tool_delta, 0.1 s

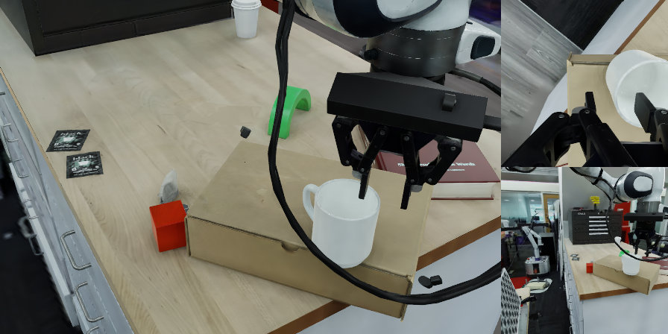R 158 397 503, 0 100 0, -93 0 37, 44. Camera 590, 0 58 81, 100 0 0

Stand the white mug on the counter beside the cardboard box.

R501504536500500501499
